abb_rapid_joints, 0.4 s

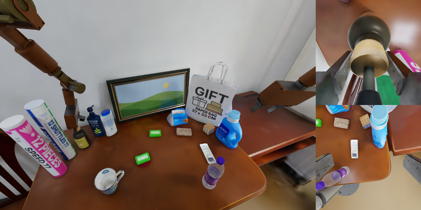R joints 59 33 -62 -109 118 47 39, 496 -446 361, 31 16 -94, 13 -98 -13, 84. L joints -41 82 -96 100 12 36 47, 581 474 161, -8 19 -98, -92 -38 1, 35. Base. Camera 71 2 716, 79 0 -61, 0 -100 0
T_ROB_R: MoveAbsJ [59.5,32.9,-62.5,-109.2,118.0,46.5,39.0], vmax, fine, tool0;
T_ROB_R: g_MoveTo 83.7;
T_ROB_L: MoveAbsJ [-41.0,82.0,-96.0,100.3,12.0,35.9,47.1], vmax, fine, tool0;
T_ROB_L: g_MoveTo 34.9;
Set_base [0.0,0.0,0.0];

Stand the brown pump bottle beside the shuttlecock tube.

T_ROB_R: g_MoveTo 83.6;
T_ROB_L: MoveAbsJ [-41.0,82.6,-96.0,100.2,12.1,35.9,46.8], vmax, fine, tool0;
T_ROB_L: g_MoveTo 56.8;
